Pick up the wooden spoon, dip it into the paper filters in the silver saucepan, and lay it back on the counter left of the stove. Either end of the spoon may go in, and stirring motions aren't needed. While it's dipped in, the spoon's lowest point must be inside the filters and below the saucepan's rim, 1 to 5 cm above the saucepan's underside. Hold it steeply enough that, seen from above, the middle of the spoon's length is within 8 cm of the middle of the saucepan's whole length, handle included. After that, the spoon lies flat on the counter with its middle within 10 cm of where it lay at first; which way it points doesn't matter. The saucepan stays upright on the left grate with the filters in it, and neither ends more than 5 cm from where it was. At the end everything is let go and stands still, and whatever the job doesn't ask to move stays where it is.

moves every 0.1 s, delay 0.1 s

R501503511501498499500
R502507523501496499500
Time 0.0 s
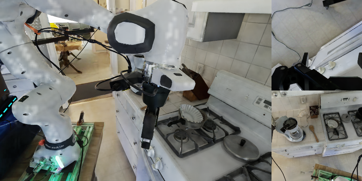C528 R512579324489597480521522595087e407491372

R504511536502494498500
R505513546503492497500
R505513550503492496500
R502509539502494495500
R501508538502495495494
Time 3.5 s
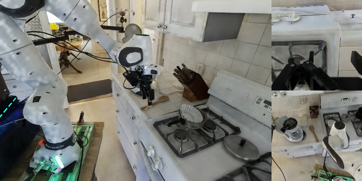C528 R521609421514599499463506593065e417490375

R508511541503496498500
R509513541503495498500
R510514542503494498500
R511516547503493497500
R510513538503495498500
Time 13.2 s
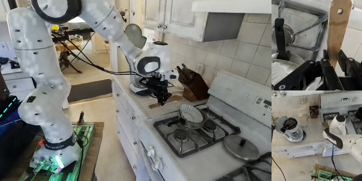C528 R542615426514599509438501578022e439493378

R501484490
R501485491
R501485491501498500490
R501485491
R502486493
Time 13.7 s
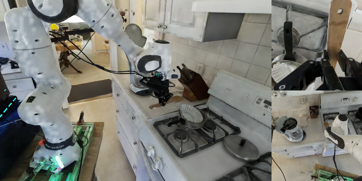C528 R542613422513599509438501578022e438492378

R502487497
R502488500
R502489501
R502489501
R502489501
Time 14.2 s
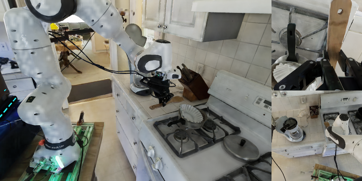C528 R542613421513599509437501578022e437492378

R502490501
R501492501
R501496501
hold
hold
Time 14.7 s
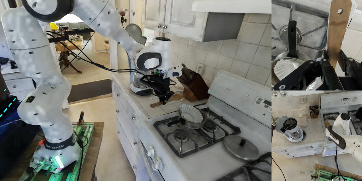C528 R543609421514599510437501577022e435492378

hold
hold
hold
hold
hold
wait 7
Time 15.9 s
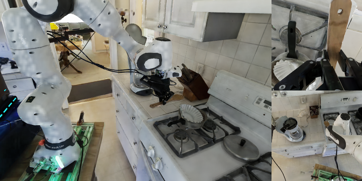C528 R543610422513599510437500577022e436492378

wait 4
R505495490498501502490
R510490480496501505490
R517484469494500508490
R522481461492500510490
R526481458491499511490
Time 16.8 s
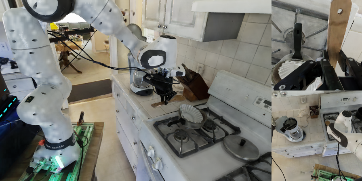C528 R545606415507600506438500578022e438492377

R522486466492499509490
R524488469490499512490
R525490472487499515490
R522492478489499513490
R525497488487501514490
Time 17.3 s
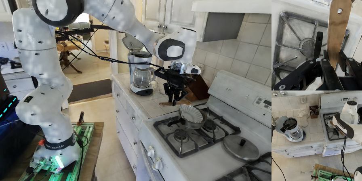C528 R552600404492600495436499577022e449496376

R525502495485501516490
R525505503483501518490
R526506509484501517490
R525507510486502515490
R524506509488502512490
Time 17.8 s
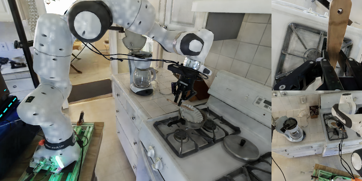C528 R557600404472594480436497576022e467506377

R521505506489502509490
R519503505489502507490
R517501505490501506490
R516500505490501506490
R515500505490501505490
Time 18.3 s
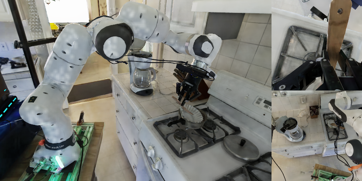C528 R562601406460587472436496577022e481519382

R513501504492501503490
R510502502493501501490
R508501500494501499490
R505499499494501499490
R504497498495501498490
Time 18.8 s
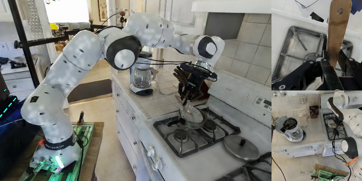C528 R564602407457585470437496577022e485526386

R503497499495501498490
R502499500495500498490
R500500500496500499490
hold
hold
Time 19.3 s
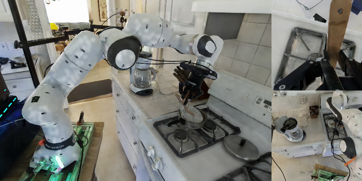C528 R565601408459585466437501577022e486526387

R500501498
R501500498
hold
hold
hold
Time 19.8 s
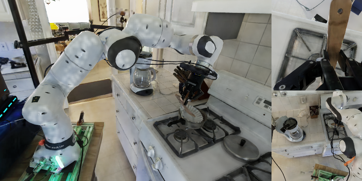C528 R565601407459584466437501578022e485525386

hold
R496500497504500497490
R493499495506500494490
R486499491511500488490
R476496488515500484490
R467493486517499481490
R458491484517499479490
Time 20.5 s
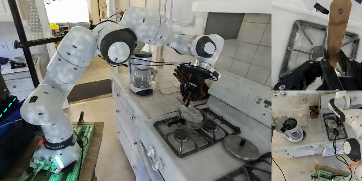C528 R567601405473594479438500578022e475514381

R452495490516499479490
R446503497515499480490
R446513512513499482490
R451517524511499484490
R457517533509499486490
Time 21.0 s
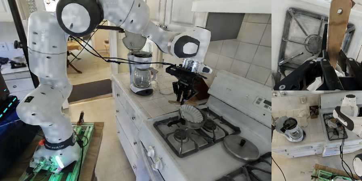C528 R557602409494600497437499578022e455498376

R467512524506499489490
R473511525506500491490
R477511528506501491490
R477513535506502491490
R480511529505502492490
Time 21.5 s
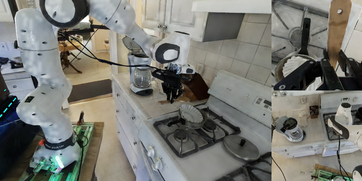C528 R550607422503600504435499576022e446495377

R479512531505503492490
R480512532505503492490
R479514536505503492490
R481511528504502494490
R482512529504502494490
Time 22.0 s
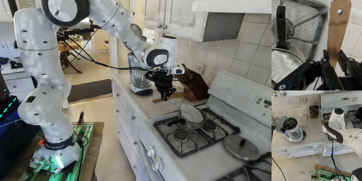C528 R544612435509599508435499576022e445494380

R484514531504502494490
R484518536504503494490
R487516529503502495490
R487519530503502495490
R489520531503502495490
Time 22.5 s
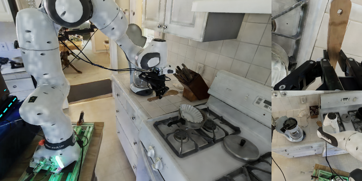C528 R540616447513599512436499577022e446495382

R488522536503502494490
R489518530503501495490
R488520531503501496490
R489521532503501496490
R489524536503501495490
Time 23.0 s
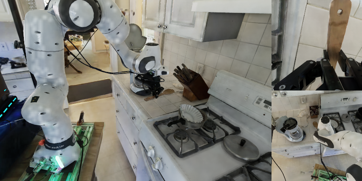C528 R536623459517598514436500577022e451498385

R492519528503501496490
R494526524503501497490
R498532520503502497490
R499531517503502497490
R499538513503501498490
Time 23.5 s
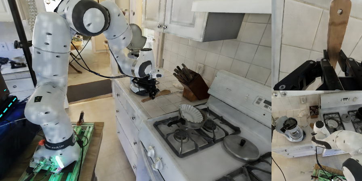C528 R533632468520597515437501577022e458502389

R500543510503501498490
R501532506502501498490
R501526504
R501519504
R501513504503501498490
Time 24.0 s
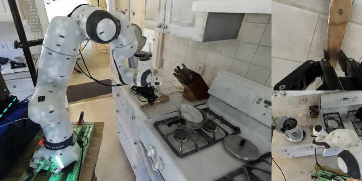C528 R533645470520597515437501577022e464507393

R500510503503501498490
R500506502502500498536
R499504501502500499536
R498503501501500499535
R498502501502501499526
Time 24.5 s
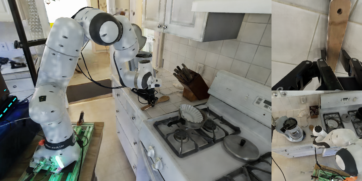C528 R533647470520597516437501577041e466509395

R498501501502501499516
R498500501502501499506
R497500501
R497500500
R496500498
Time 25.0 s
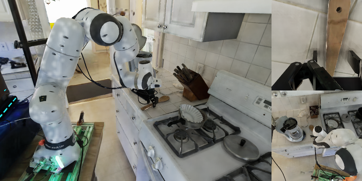C528 R533648471521596517437500578058e466509395

R497500498
R498499497
R499499498
R499498498
R497488497
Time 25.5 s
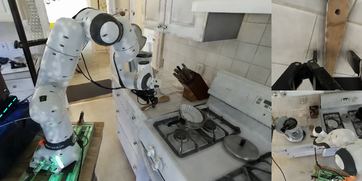C528 R533648471521596518437500578058e465508394

R495477495
R488458489
R480441483
R471433474498499501530
R464430466497498501530
R469449469496498501526
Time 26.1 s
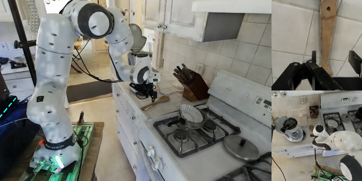C528 R529631469522595520438497579070e456501389

R476469475496498500517
R485487482496498501507
R490497489497498502500
R494500493498498502500
R496500496498498502500
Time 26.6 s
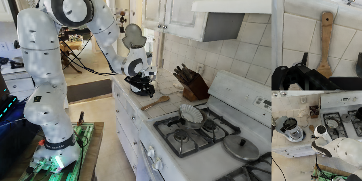C528 R524624463523596518438500578087e443495385

R498498498
R499497499
R500496501
R501497501
R501498502
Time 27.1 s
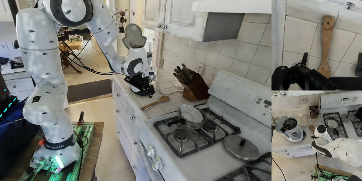C528 R523623462521596517437501577087e443495385

R501500502
R501500501
R501500501
R501501501
R501501501
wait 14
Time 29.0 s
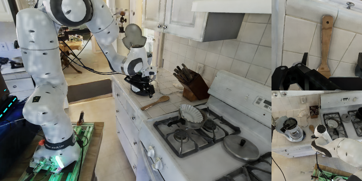C528 R523623463521596517437500577087e443495385

hold
hold
hold
hold
hold
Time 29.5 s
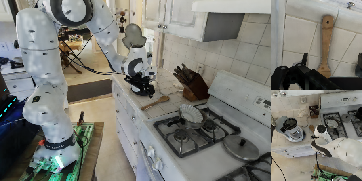C528 R523623462521596517437500578087e443495385

done
